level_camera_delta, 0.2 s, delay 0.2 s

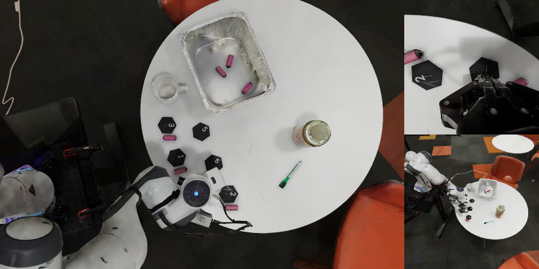R -25 1174 -72, -3 100 0, -95 -3 32, 1. Camera 1207, 0 100 9, 100 0 0

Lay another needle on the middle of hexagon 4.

R501510505500500497499
